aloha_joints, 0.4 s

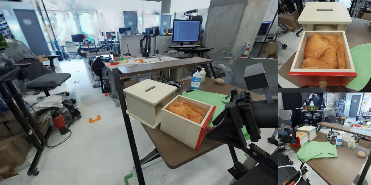R joints 22 114 47 37 -5 -3, 430 187 48, 77 40 -50, 46 -89 0, 63. Camera 286 460 292, 84 -30 -45, -36 -93 -3
[0.385, 1.991, 0.826, 0.641, -0.081, -0.045, 0.85]

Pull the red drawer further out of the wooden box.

[0.380, 1.840, 0.740, 0.548, -0.085, -0.049, 1.00]
